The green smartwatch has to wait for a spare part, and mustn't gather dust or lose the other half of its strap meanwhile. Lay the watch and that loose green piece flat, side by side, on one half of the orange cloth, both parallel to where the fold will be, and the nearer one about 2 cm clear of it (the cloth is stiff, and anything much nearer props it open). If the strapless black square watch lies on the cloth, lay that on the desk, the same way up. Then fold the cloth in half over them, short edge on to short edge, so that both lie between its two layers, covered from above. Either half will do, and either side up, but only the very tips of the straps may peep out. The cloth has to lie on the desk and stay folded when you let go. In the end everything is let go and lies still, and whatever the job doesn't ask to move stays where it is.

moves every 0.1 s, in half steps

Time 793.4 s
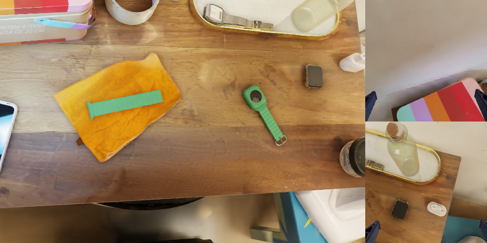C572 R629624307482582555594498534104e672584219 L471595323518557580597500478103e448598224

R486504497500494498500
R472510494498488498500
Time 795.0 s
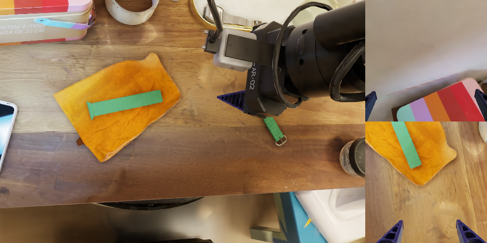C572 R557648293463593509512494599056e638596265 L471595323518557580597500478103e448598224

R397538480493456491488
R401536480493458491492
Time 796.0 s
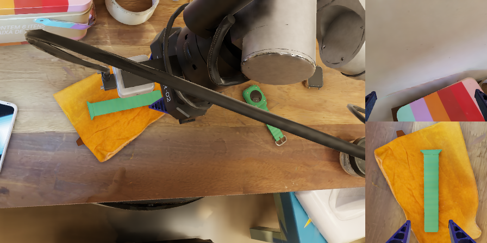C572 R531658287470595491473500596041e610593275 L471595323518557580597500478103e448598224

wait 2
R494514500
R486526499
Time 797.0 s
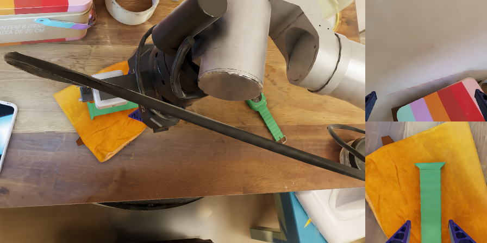C572 R525672287469595491474500597041e605596272 L471595323518557580597500478103e448598224

R502512502502500498469
R502504500500500498469
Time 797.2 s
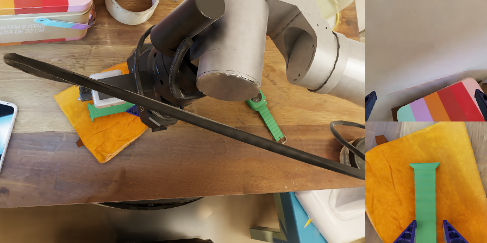C572 R525673287469595492474500597025e605596272 L471595323518557580597500478103e448598224

R504504498500500498481
R504504498500500498490
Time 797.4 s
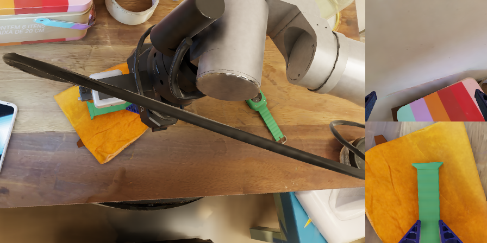C572 R525673287470595492474500597020e605596272 L471595323518557580597500478103e448598224

R502504498500500498490
R502502498500500498490
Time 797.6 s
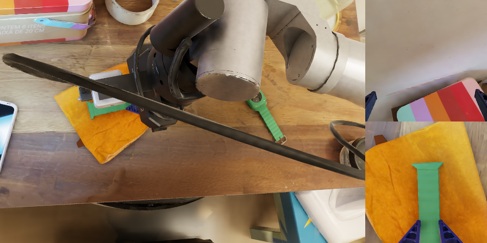C572 R525673287470595492474500597020e605596272 L471595323518557580597500478103e448598224

R502502498
R502502498
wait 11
R502484498
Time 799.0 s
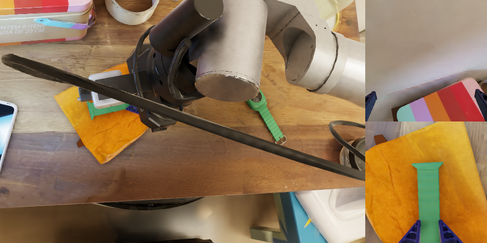C572 R526673287471595492474500597020e605595273 L471595323518557580597500478103e448598224

R502466498
R503448508500510502490
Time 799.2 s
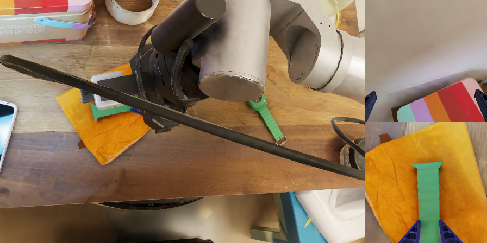C572 R527670286472596492476501597020e606595273 L471595323518557580597500478103e448598224

R505440514500524504490
R505460514502546502490
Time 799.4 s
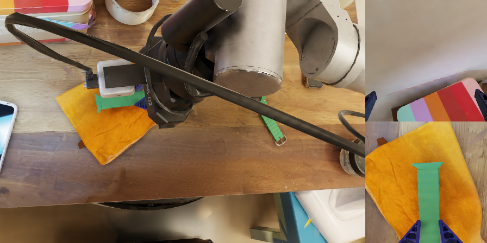C572 R528666287471595494483501599020e607594274 L471595323518557580597500478103e448598224

R501480510502562502490
R502492502500566502490e509512491
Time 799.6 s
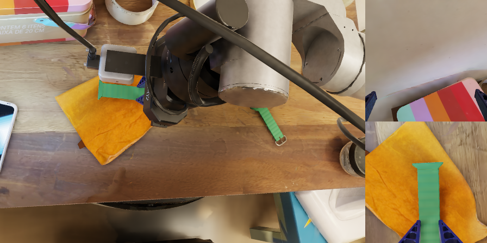C572 R528664289471596504513500599020e608595273 L471595323518557580597500478103e448598224

R502490504500568504490e503510492
R505492508502566502490
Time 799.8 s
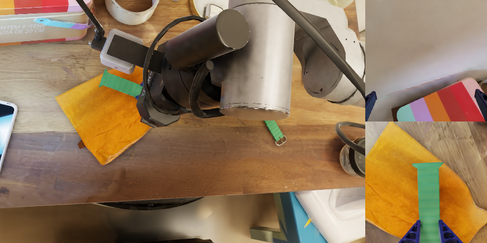C572 R529663290472595511538500592020e608596272 L471595323518557580597500478103e448598224

R508496507502566502490
R502494504500562502490
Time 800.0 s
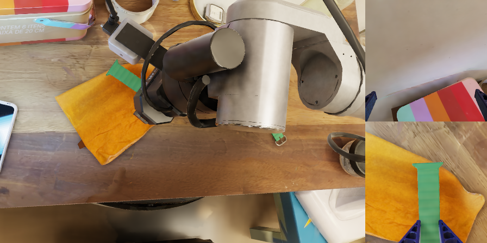C572 R531663291476595518559499580020e607598270 L471595323518557580597500478103e448598224

R502494504500558502490
R500494506500548502490e488494503
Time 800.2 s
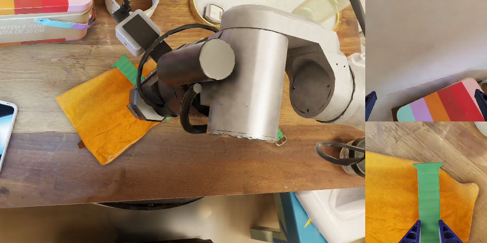C572 R531663291480595523575500567020e606599269 L471595323518557580597500478103e448598224

R502498504500538502490e491486511
R501496508502522502490
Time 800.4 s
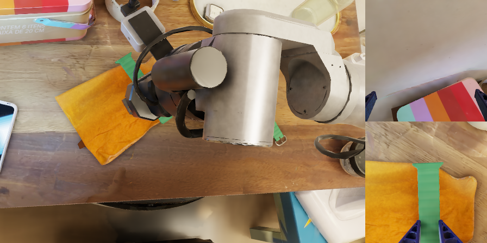C572 R531663291483595525582500557020e605598270 L471595323518557580597500478103e448598224

R502498506502514500490
R498496504500508500490
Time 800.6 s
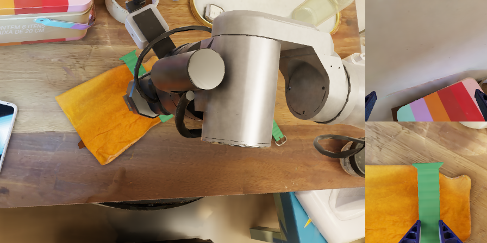C572 R532663292484595526584499554020e604598270 L471595323518557580597500478103e448598224

R494496500e499488510
R496496502e503488510
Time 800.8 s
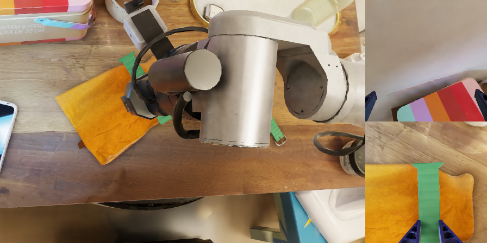C572 R532663292484595526585500553020e604598271 L471595323518557580597500478103e448598224

R500496504
R498498502
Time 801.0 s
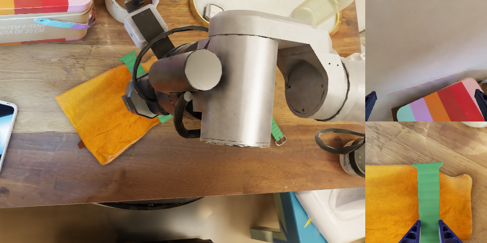C572 R532663292484595526585499553020e604597271 L471595323518557580597500478103e448598224

R496498502
R496498502
hold
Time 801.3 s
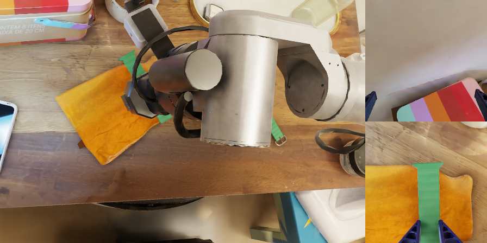C572 R532663292484595526585500553020e604597271 L471595323518557580597500478103e448598224

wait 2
R502514498500502502490
R504530494500504500490
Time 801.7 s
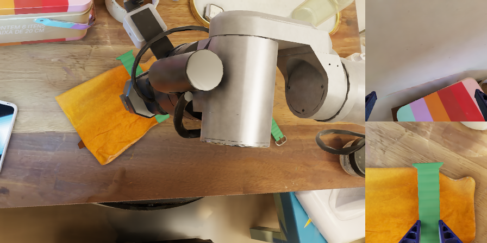C572 R531664292483595526585501553020e604598271 L471595323518557580597500478103e448598224

R511544493
R505548492500504500490e504504496
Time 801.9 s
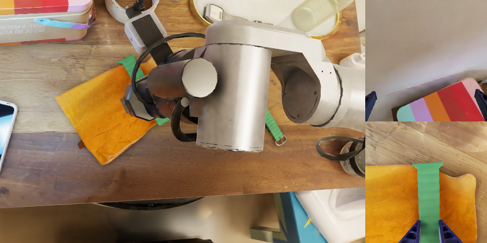C572 R532669291484595526586501551020e605599270 L471595323518557580597500478103e448598224

R502538494e502498502
R506526500
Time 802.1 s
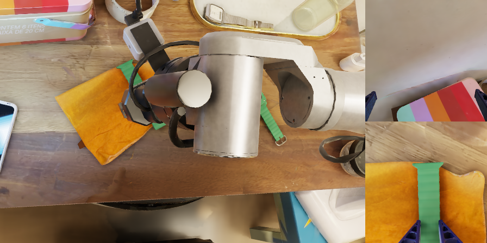C572 R532672291484595526586501551020e605599270 L471595323518557580597500478103e448598224

R504512500500500498514
R502506498500500498510
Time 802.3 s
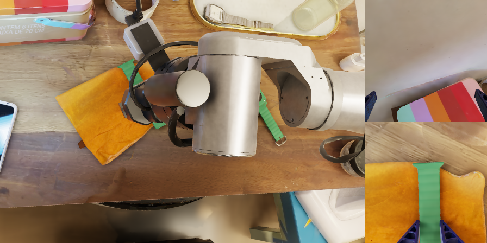C572 R532673291484595526586500550022e605599270 L471595323518557580597500478103e448598224

R500502498500500500507
hold
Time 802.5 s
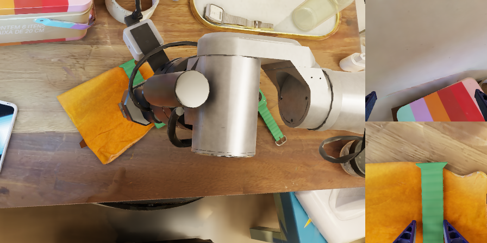C572 R532673291484595527586500550030e605599270 L471595323518557580597500478103e448598224

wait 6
R502482498
R504462498
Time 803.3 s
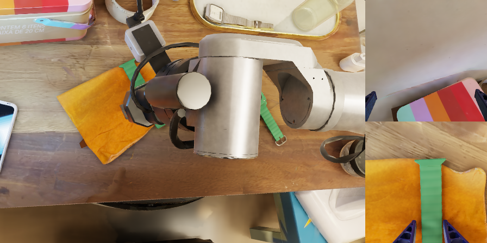C572 R533671290485595526586500550030e606598270 L471595323518557580597500478103e448598224

R536450499500498500500
R572450498502496500500
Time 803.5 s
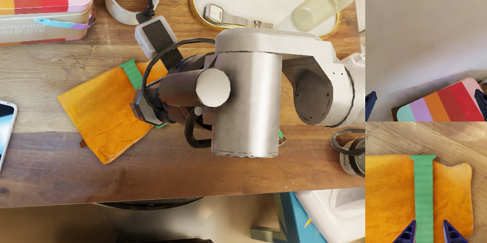C572 R538666290485595526586500551030e611597271 L471595323518557580597500478103e448598224

R601468494502496500509
R605480486500494502509e613480495
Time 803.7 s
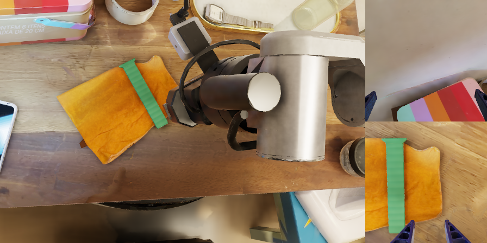C572 R549664290484595527585499552035e622595271 L471595323518557580597500478103e448598224

R612488485498496502510e618474485
R611488487500496502506
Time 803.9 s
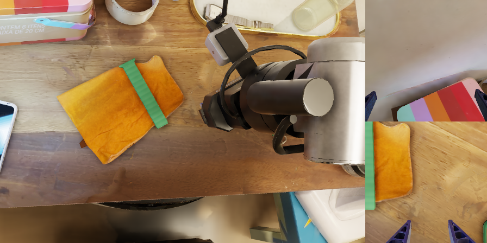C572 R561663288484595526585500553041e634592269 L471595323518557580597500478103e448598224

R609488486500496500508
R607488486500494500506
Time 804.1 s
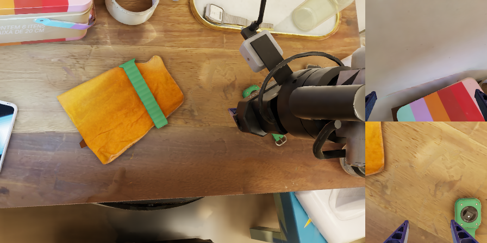C572 R570662287484595526584500554044e643590267 L471595323518557580597500478103e448598224

R589488489500496502507
R577490492
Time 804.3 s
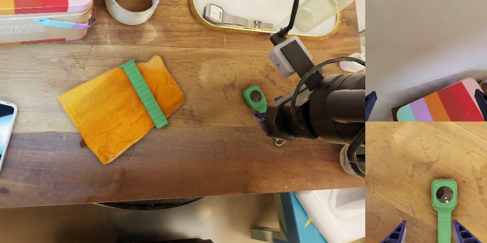C572 R582661286483595525583500556050e654584261 L471595323518557580597500478103e448598224

R546492496500498500500e545480465
R530496498e526490476
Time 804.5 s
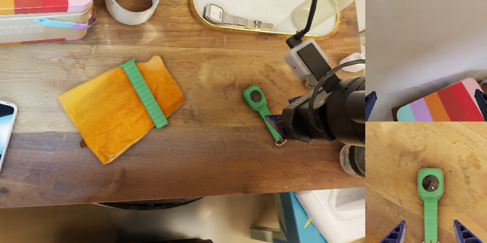C572 R587661285483595525583500556051e658582258 L471595323518557580597500478103e448598224

R510496499
R504496502
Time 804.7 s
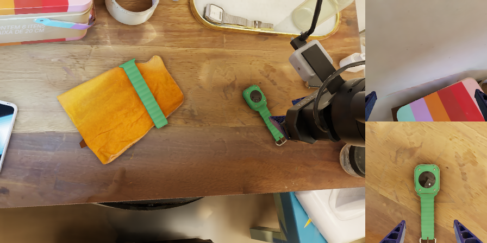C572 R588661285483595525583500556051e659582257 L471595323518557580597500478103e448598224

R498496502
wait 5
R491508511
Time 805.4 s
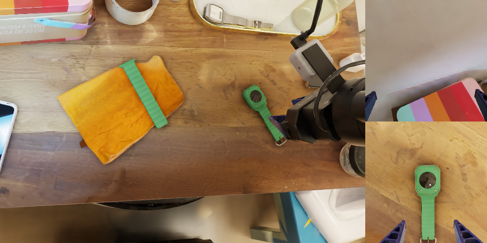C572 R587660286483595525583500556051e659582257 L471595323518557580597500478103e448598224

R484518521
R475532534
